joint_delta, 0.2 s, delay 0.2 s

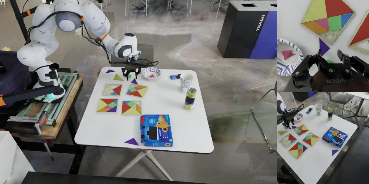R joints -19 32 38 -126 -40 147 -61, 505 200 34, 1 0 -100, -94 -33 -1, 61. Camera 650 -979 920, -6 76 -65, 100 8 0

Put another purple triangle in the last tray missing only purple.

R520552478542475494477499
